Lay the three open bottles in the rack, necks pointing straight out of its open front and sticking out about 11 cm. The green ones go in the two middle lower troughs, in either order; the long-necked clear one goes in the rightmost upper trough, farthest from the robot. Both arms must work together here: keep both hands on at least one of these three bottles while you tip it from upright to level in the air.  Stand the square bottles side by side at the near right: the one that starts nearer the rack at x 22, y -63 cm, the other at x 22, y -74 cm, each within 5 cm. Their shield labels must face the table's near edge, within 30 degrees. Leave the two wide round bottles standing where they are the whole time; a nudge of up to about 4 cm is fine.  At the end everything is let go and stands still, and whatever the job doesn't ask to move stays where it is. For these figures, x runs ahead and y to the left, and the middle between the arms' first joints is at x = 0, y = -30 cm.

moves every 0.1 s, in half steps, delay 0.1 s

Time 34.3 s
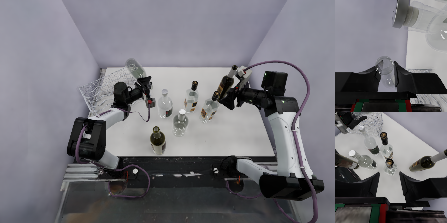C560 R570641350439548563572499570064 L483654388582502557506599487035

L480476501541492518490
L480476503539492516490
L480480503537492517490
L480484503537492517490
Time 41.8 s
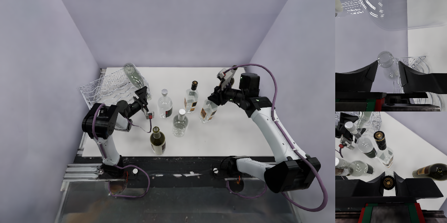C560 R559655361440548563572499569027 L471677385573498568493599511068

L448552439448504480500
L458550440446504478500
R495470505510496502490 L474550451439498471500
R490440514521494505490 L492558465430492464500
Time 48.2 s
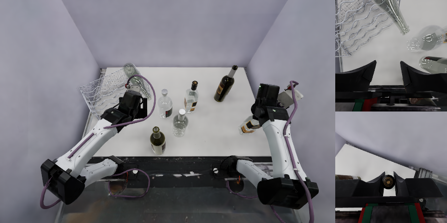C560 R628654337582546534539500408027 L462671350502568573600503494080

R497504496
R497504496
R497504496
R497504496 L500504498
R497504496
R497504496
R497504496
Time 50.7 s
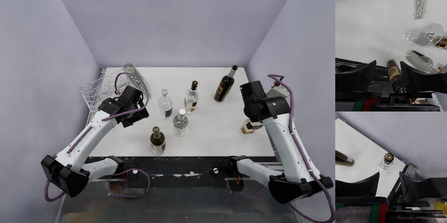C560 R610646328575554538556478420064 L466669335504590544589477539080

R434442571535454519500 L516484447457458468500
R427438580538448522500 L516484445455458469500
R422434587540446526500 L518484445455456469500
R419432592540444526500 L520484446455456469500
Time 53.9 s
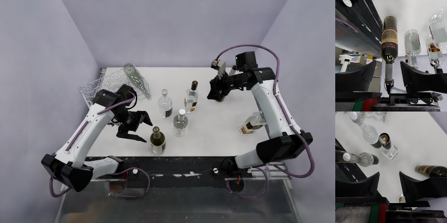C560 R558649361440570538561509579064 L479658312535593488532500595080

R440430546538472520500
R444432543536478521500
R448432544536482521500
R447434547536484521500
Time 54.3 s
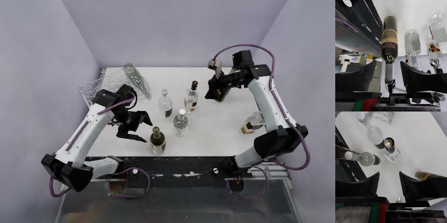C560 R555650362434568532552510585064 L479658312535593488532500595080

R447434547535484519500
R449432546535486519500
R455430548535488519500
R460428545535492519500
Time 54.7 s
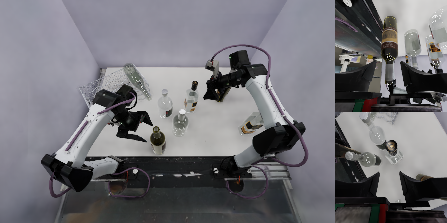C560 R553651363432568528547511587064 L479658312535593488532500595080

R462426544535492519500
R462424542535494519500
R462424542535494519500
R466430542533496519500
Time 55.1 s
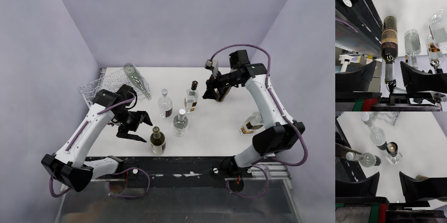C560 R551649363430565529545509589064 L479658312535593488532500595080

R476446538529498516500
R485460535524500510500
R492468530519502507500
R496474525517502503500
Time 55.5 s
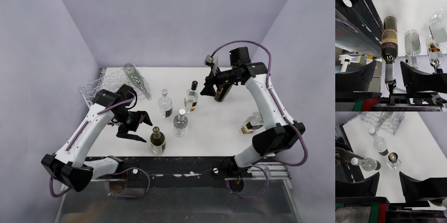C560 R548645366426559532544506590064 L479658312535593488532500595080

R499480518514502502500
R500486512510500500500
R501490506508500499500
R502494502
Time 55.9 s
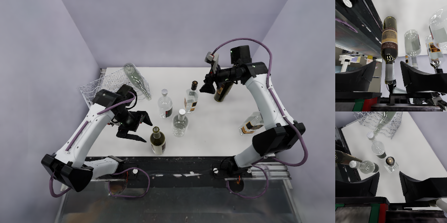C560 R548643368425557535544503590064 L479659312535593488532500595080

R502498498
R504500497
hold
R502504500
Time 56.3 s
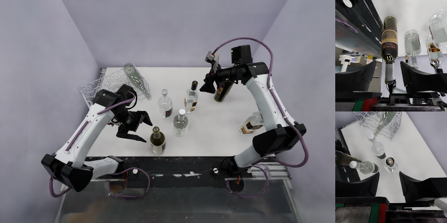C560 R548641368425556536544501590064 L479659312535593488532500595080

R502506500
R502506502
R502506502
R502506502
R502506500
R485522510 L526514496502500500493
R467538519500498498500 L551528492506500499493
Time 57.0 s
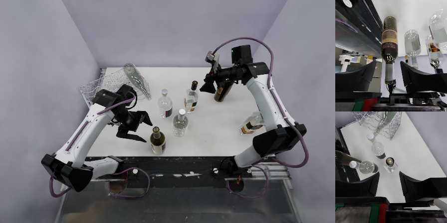C560 R548641368426556536544500590064 L479659312534593488533500595079

R465540522 L553530492506500499495
R462554526 L552536494504494497511
R466558532494504499500 L543530503504488497511
R467564535492506499500 L539532502504488497508
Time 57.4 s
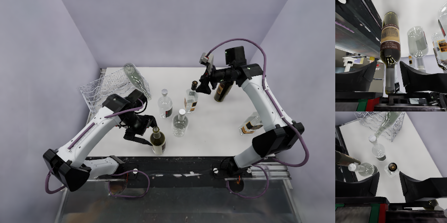C560 R542644370425555536541496591064 L487664309533594488536499593084

R475558532492506499500 L533524501504490497500
R476554526492506499500 L521524503501490496500
R481546523492506501500 L513524504501490496500
R483544521492506501500 L508524501500492498500
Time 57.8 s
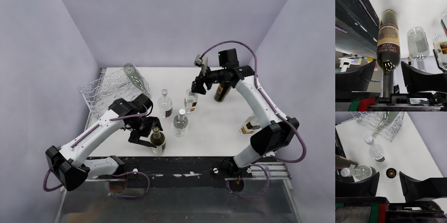C560 R538648372425556536541496591064 L490668308533594488535499594084

R483546519492504501500 L508520499
R484548517490504500500 L508516499
R486548516490504500500 L504518497
R486546514490504500500 L499518496500496498500
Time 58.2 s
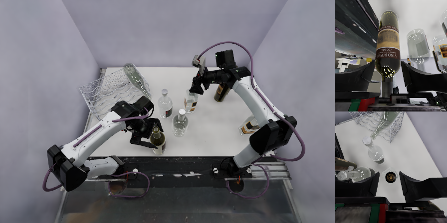C560 R536650374425556537541495591064 L491672308533594488534500594084

R490544514490506502500 L499516496
R492540511490504502500 L499510496
R495538509490504502500 L502504498
R497534509490504500500
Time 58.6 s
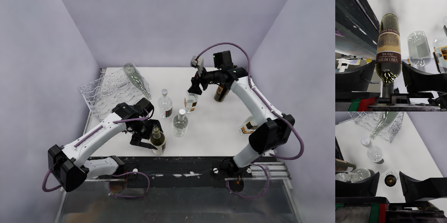C560 R535651375425556537541495591064 L491674308533594488534500594084

R497534507490504500500
R497534507490504500500
R497532505490504500500
R498522502494502499500
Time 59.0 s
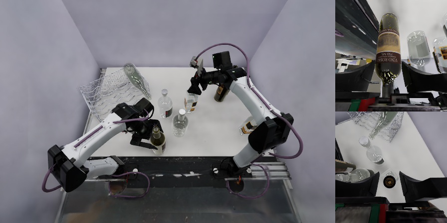C560 R534654375426557536543498590064 L491674308534593489533499594084

R500508500
hold
R500494500
R500496500
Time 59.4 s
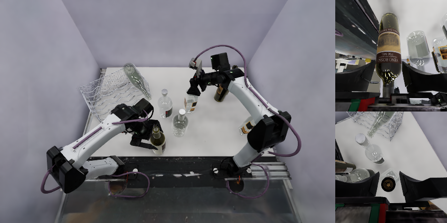C560 R534656376426558536543499590064 L491674308534593489532499595084

R500496498
R500496498
R500496498
R500496498
R502496500
R502496500
R502496500
R502496500500500502460 L500500500498502500460
R500496500500500502460 L500500500498502500460
R500496498500500500460 L500500498498502500460
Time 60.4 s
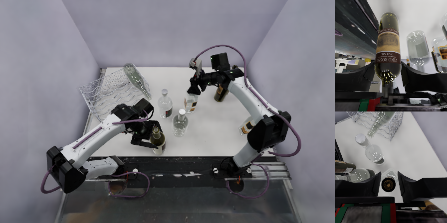C560 R534656376426558536543499590027 L491674308535593489532499595075

R500496498500500500473 L500500498498502500460
R500496498500500500474 L500500498498500500460
R500496498500500500474
R500496498 L508472499499502494490
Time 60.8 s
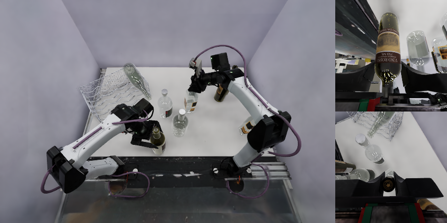C560 R534656376426558536543499590027 L491674308535593489532499595075

L516442500500502488490
L520426501501504484490
R495462507511498506490 L516404510512506488490
R488428512524496512490 L511388521523508492490
R494400511524498512490 L504408528532510499490
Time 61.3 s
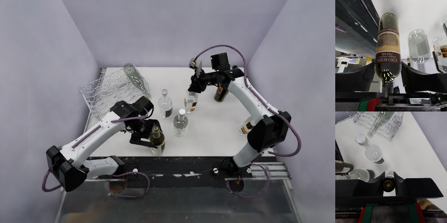C560 R534656376426558536543499590027 L491666308534593489534499594075

R497372507524502512490 L495440531538510508490
R501352506526504514490 L486472528536508513490
R516360500526518514490 L482486537542510520490
R535386491522532513490 L481482549550510521490
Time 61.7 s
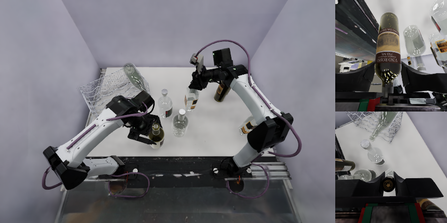C560 R534646376426555539545497589027 L489663310525597498539492592075

R555410479518546511490 L481478562556512522490
R565422478516554512490 L480476570560512521490
R571430485518558511490 L479478576564512522490
R571432499522560513490 L480478580566512522490
